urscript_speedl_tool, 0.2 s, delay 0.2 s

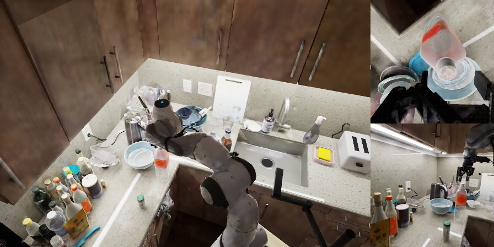R -141 1027 935, -10 98 14, -82 0 -57, 66. Camera 1356, 0 68 73, 100 0 0

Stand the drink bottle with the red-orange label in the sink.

speedl(in_tool([-0.002, 0.001, 0.016, 0.00, 0.00, 0.01]), a=5)
rq_move(67)
